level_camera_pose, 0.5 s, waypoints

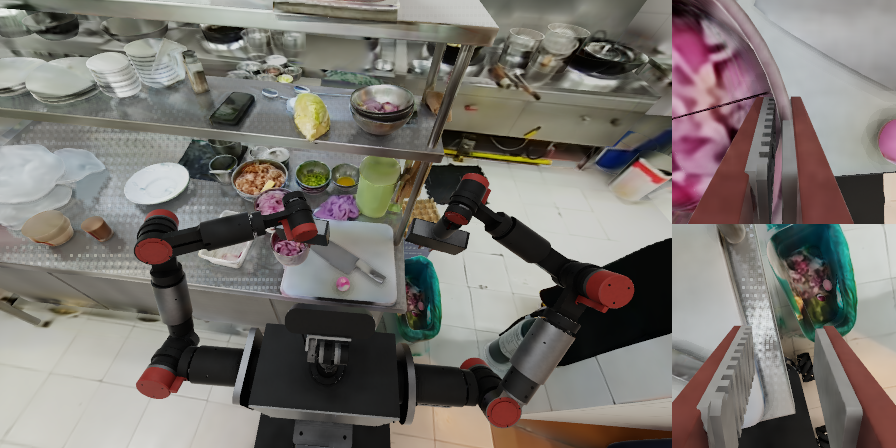R 295 695 463, 11 93 35, 95 1 -32, 23. L -66 730 488, 4 97 26, 99 0 -16, 3. Camera 920, 3 79 62, 100 -3 0
R574674366511593535595501468023 L483682372504597526599500484003

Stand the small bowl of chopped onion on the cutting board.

R574674366512593535595500467022 L492694368505596526599500484000
